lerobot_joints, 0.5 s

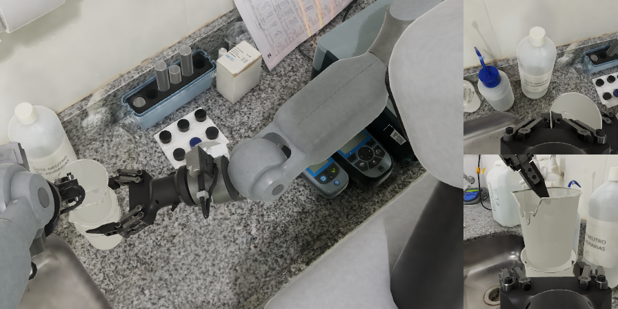R joints 12 56 -79 113 75 1 27, 450 184 108, 50 80 -34, 85 -53 0, 73. L joints 82 47 -42 -122 -138 25 -12, 462 208 206, 47 -24 -85, -34 -94 8, 5. Camera -8 238 1016, 38 -30 -87, -62 -79 0
{"right_j1.pos": 11.9, "right_j2.pos": 55.9, "right_j3.pos": -78.6, "right_j4.pos": 113.2, "right_j5.pos": 74.8, "right_j6.pos": 1.5, "right_j7.pos": 27.4, "right_grip.pos": 81, "left_j1.pos": 81.5, "left_j2.pos": 46.8, "left_j3.pos": -41.9, "left_j4.pos": -121.5, "left_j5.pos": -138.2, "left_j6.pos": 25.0, "left_j7.pos": -12.3, "left_grip.pos": 6}

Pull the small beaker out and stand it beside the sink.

{"right_j1.pos": 11.9, "right_j2.pos": 55.9, "right_j3.pos": -78.6, "right_j4.pos": 113.2, "right_j5.pos": 74.8, "right_j6.pos": 1.5, "right_j7.pos": 27.4, "right_grip.pos": 67, "left_j1.pos": 78.7, "left_j2.pos": 49.8, "left_j3.pos": -40.0, "left_j4.pos": -121.1, "left_j5.pos": -139.9, "left_j6.pos": 25.0, "left_j7.pos": -9.4, "left_grip.pos": 0}
